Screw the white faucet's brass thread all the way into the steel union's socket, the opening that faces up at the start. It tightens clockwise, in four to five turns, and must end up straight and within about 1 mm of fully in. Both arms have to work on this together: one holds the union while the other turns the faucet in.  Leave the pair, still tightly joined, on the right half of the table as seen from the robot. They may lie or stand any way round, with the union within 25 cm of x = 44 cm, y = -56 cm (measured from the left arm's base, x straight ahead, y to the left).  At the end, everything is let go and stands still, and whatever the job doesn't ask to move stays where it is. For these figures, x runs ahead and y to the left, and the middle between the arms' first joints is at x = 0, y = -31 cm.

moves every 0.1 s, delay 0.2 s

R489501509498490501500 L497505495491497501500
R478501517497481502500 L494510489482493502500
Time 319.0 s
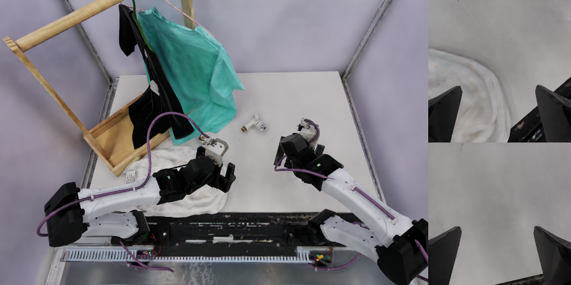C560 R560709351515572568597505474086 L499704339558553562579481442086

R462503538496466502487 L492509482468486501490
R451500556498454503487 L493501479459479499490
R448496575504446505484 L494488480454473495486
R448491586510443507493 L492485478452471494492
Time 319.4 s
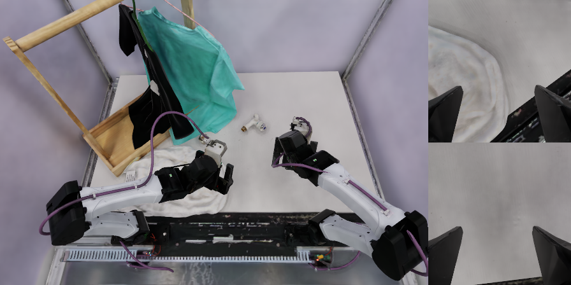C560 R556714354504578563599502490078 L497708335552565555584475451080

R457490591518443507494 L488484478451470494488
R464491593524443507500 L486483478451469493493
R475496585525451507500 L484480482452469492492
R483499578525458507500 L483477484454469491500
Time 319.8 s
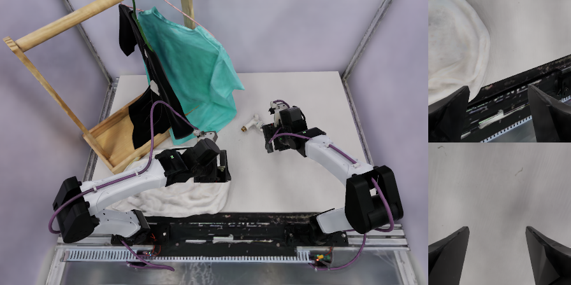C560 R546721375474580554593507535067 L495704332543582537590458491066

R488499557519473506500 L481474489455469490500
R492499540513485504500 L481472491455469489500
R492491525510492503500 L479471497456468488500
R492485519509495503500 L479469500456468487500
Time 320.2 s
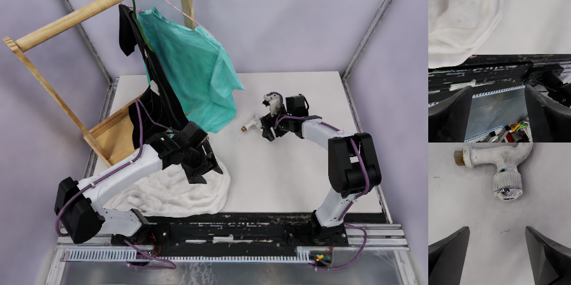C560 R545728393453573550577507563066 L489699332540590515581457539061

R494482517509496503500 L477467504457468486500
R494483516508497503500 L477465508457468485500
R494484515507497503500 L476465513460469485500
R495484514506497503500 L476465516462470485500
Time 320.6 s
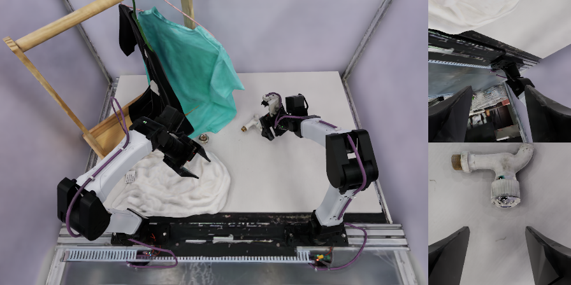C560 R545729394451571550575505566066 L480693337547588497556473579061

R495486512506498503500 L481472515472477487500
R497491508504498502500 L486477514480483490500
R500498503 L495482505488491493500
L501483500492496494500
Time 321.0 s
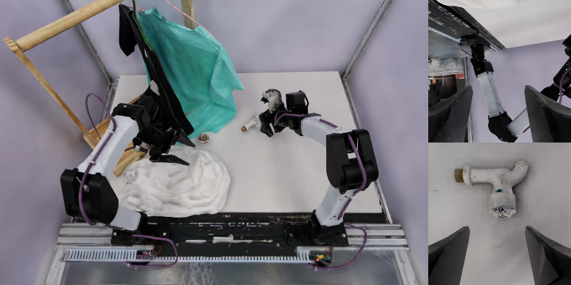C560 R543726398448567553573503568066 L471688346558580489526495597061

L504485496495498495500
L504486496496499495500
L504487497496499496500
L504487497497499496500
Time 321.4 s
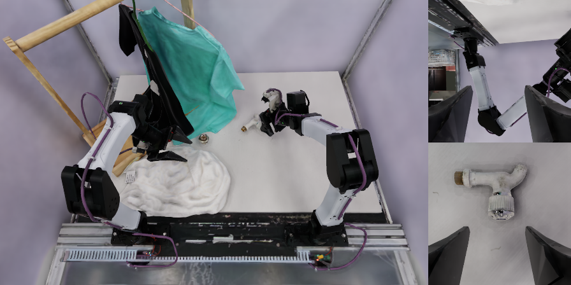C560 R543725398447566553573503569066 L469686347561578487521500598061

L504489497497499497500
L503493498498499498500
L501497498
hold
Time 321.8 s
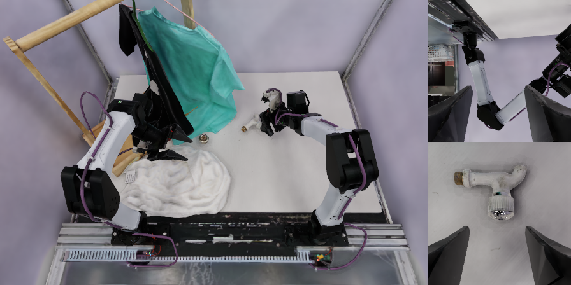C560 R543725398447566553573503569066 L470684347563576486520501598061

hold
hold
hold
R498506506500501500500
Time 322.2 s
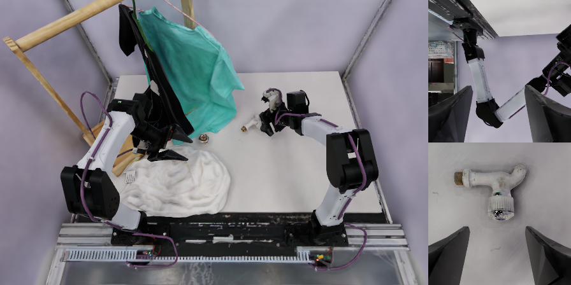C560 R543725398447566553573503569066 L470683346564576485520503598061

R495510512501502501500
R491519518502503501500
R488524521502503501500
R488523520502503500500
R487518517502502500500
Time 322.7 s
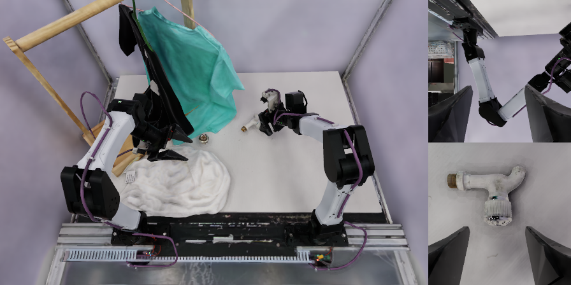C560 R543730401448567553573503568066 L470683346564576485520503598061

R488511513
R490507510
R493503507502502500500
R495501504
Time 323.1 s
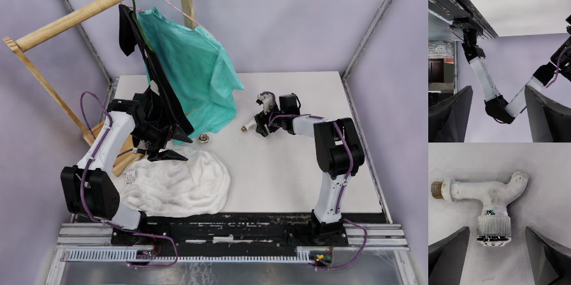C560 R540738405448567552573504568066 L470683346564576485520503598061

R496498503
R496497502
R496498502500502500460
R496498502500502500460
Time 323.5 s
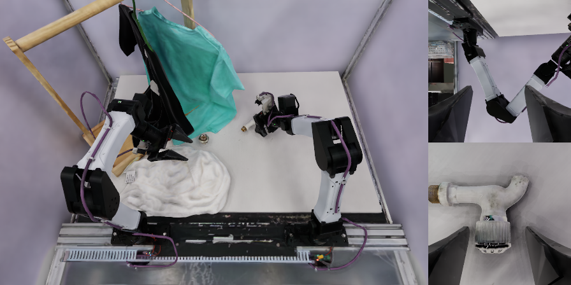C560 R540739406448567553573503568066 L470683346564576485520503598061

R497498501500502500472
R498499500500501500490
R500499500500501501490
R500499500500500501490
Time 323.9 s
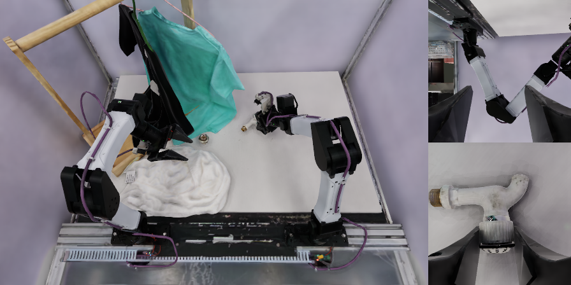C560 R539739406449567553574503567038 L470683346564576485520503598061

R503495496
R505490492499499500490
R507480487499498498490
R508470482500496496490
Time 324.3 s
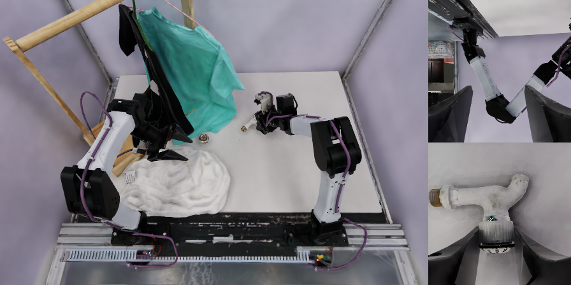C560 R539739406449567554574503567038 L470683346564576485520502598061

R503462475506491489490
R497457472512485483490
R488463464517478476490
R478472455518473471490
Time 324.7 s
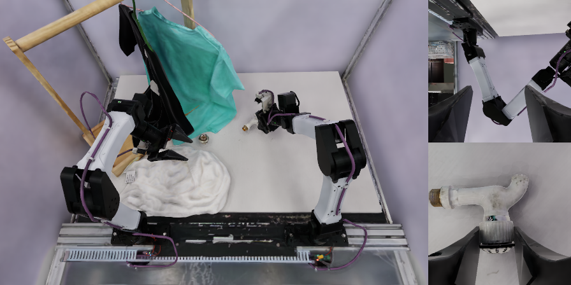C560 R539732403450568554573499569038 L470683346564576486520502598061

R475479451518471468490
R476480451519472467490
R479478454521473467490
R481477455522473468490
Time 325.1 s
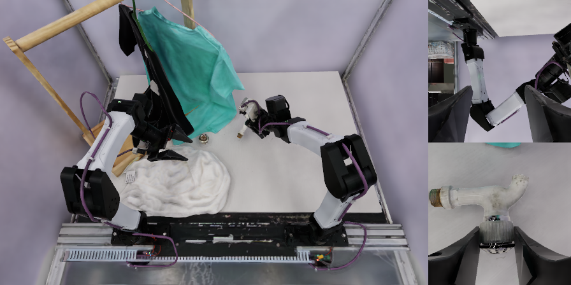C560 R529722392452569554549471582038 L470683346563576486520502598061

R482477456523473468490
R482478457524473469490
R482479457525474469490
R482479458525474469490
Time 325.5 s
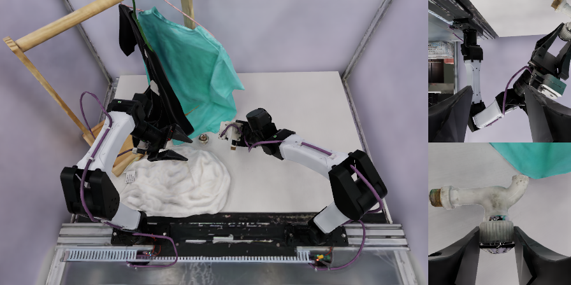C560 R518714379454570555513444582038 L470683346563576486520502598061

R481477459527475470490
R481476460528475470490
R481476460529476471490
R481476461530476471490
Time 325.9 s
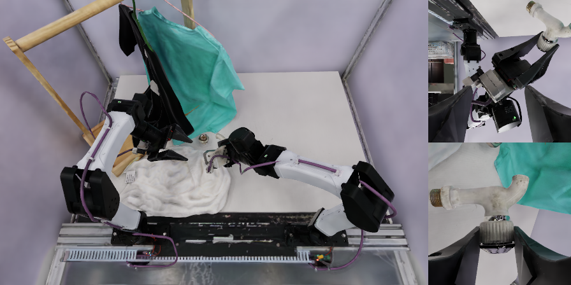C560 R506706365453567558475428564038 L470683346563576486520502598061

R481476462529478473490
R481476464529479475490
R486480472522484482490 L504503502
R490483480516489488490 L507507505501499499500
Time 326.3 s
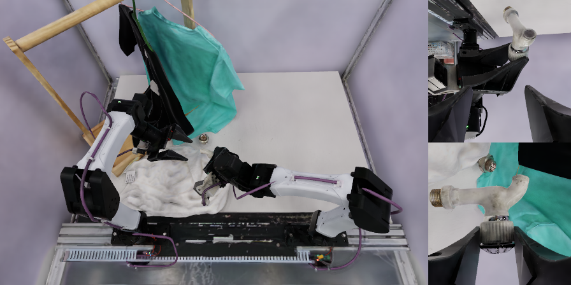C560 R494700351451563561444424533038 L470683346563576486520502598061

R498487493510495493490 L515515506502498499500
R502489501507499496490 L522523505502497499500
R505491504505501497490 L527528501
R505492504505501497490 L528527501502498499500
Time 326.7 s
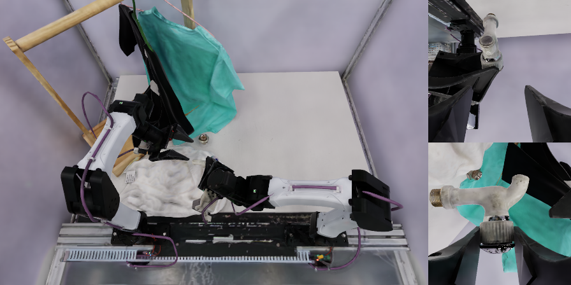C560 R489697343449560561433427515038 L472685347564576487519502598061

R504492503504501498490 L521522499501499499500
R504492503504500498490 L515518497500500500500
R504493502503500498490 L508511499
R503495501 L505506500
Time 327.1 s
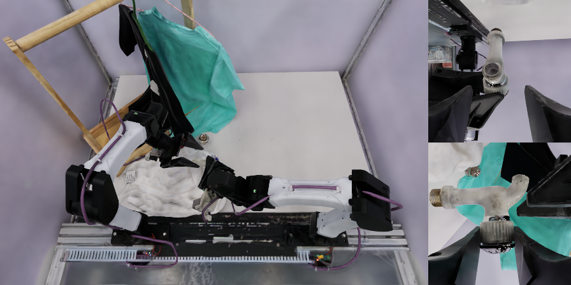C560 R490696344450559563432428514038 L479693344563576485520503598061

R503495501 L503503501
R502496501 L502503500
R501496500 L502503499
R500498500 L502503499
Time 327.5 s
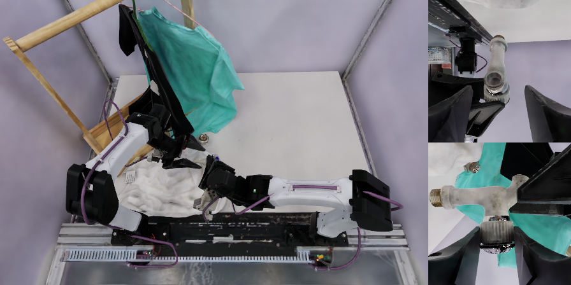C560 R490695345451559564430429512038 L480695344563576486519503598061

L502503499
L501502499
hold
hold
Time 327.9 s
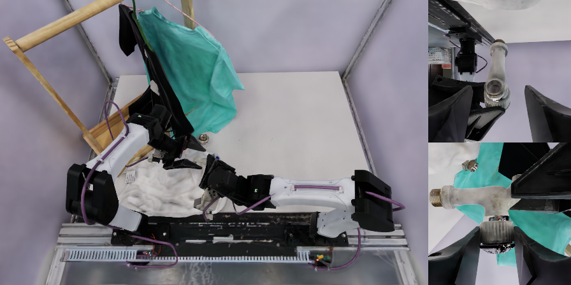C560 R491694345450559564431429512038 L481695344563576486519503598061

hold
hold
L507501502501498495482
L513503505503495490482
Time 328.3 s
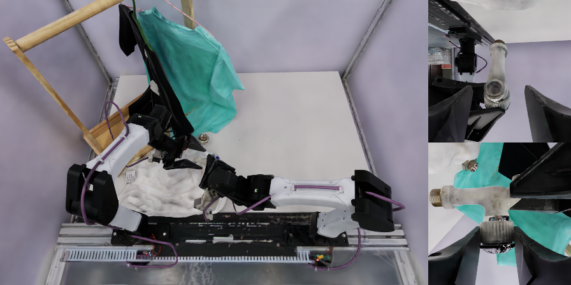C560 R491694345450559564431429512038 L481695344563576486519502598061

L515507501502496492486
L515505499501497494500
L512499500500499495500
L507497499500500496500
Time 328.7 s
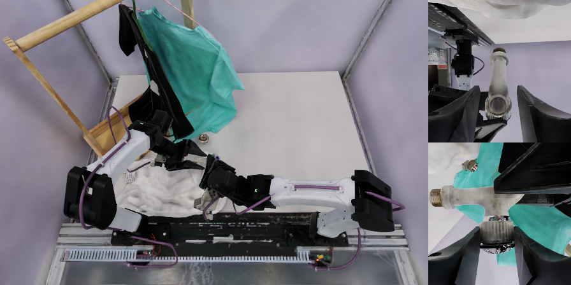C560 R491694345450559564431429512038 L482699343565575488516501599043

L504496500499500496500
L503496499499501496500
L503496499499501497467
L503496499499501497467
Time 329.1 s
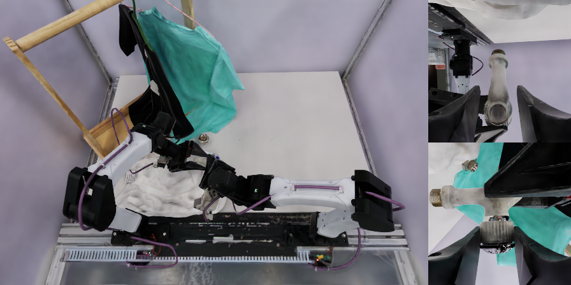C560 R491694345450559564431429512038 L484700343566574489515500599042

L503496499499501497477
L503495499499501497488
L503496499499501497488
L503496499499501497488
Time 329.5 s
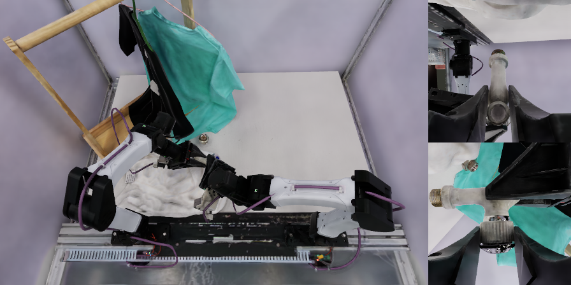C560 R491694345451559564431429512038 L484700343566574489515500599023

R500501500500500500529 L503496499499501497490
R500501500500500500529 L503496499499501497490
R500501500500500500524 L502496499
hold
hold
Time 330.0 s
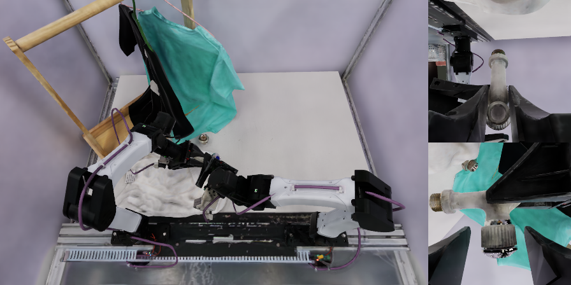C560 R490694345450559564431429512065 L485699343568572488516501599023

L499502502
L499502502
R506500496499501499500 L499501502
R511498493499502498500 L498501502
R520493484498502498500 L498501501
R528486477497502498500 L498500500
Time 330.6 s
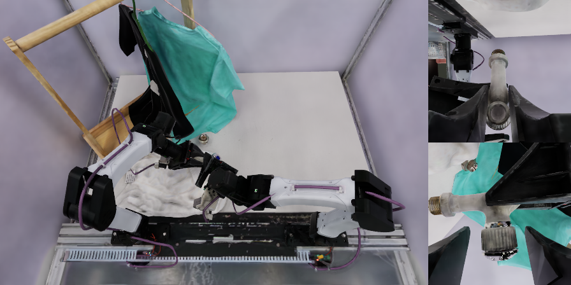C560 R490694344450559564431428512065 L485699342569572488516502599023

R532485480489503506500 L494496498500501501490
R534490488482505512500 L489492496499502501490
R533502505472508520500 L483479499497501498490
R532514517464509525500 L479466504497499495490
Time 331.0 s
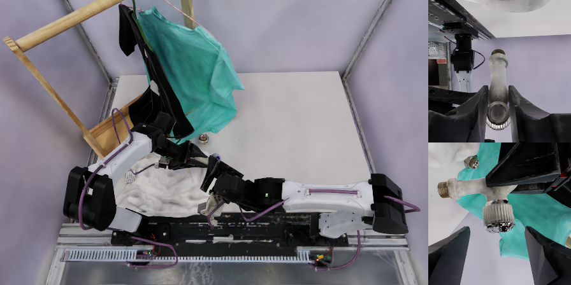C560 R495688339447558562436425516065 L484699342568572487517502599023

R530525526459510528500 L483448517494494485490
R523529527458509530500 L489435525491490477490
R509527527458509533500 L494423519488488471490
R499525528460508536500 L495415509486488469490
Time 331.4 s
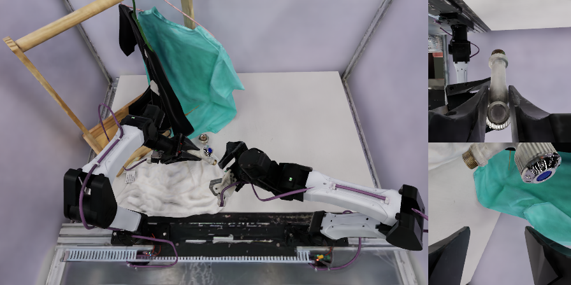C560 R507688348441559555463420546065 L479689347573568490512502599023

R486527531461508537500 L494410487486489471490
R478532534461508538500 L493407473487490473490
R465537535461507538500 L492407459490492476490
R458537537462507538500 L492409454492494478490
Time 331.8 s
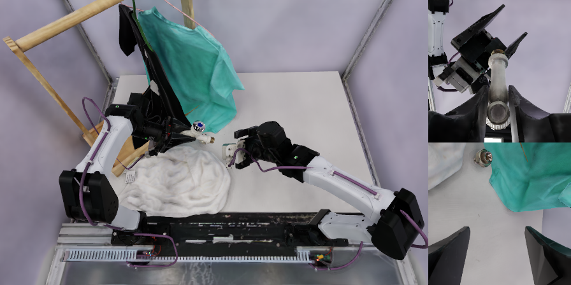C560 R511694361431555547499435576065 L476669352588548495501508600023

R450538536464506537500 L493429462495496483490
R446534537467506536500 L494450473497497488490
R446526536474505531500 L497472485496498493490
R449521534479504527500 L498484492496499495490
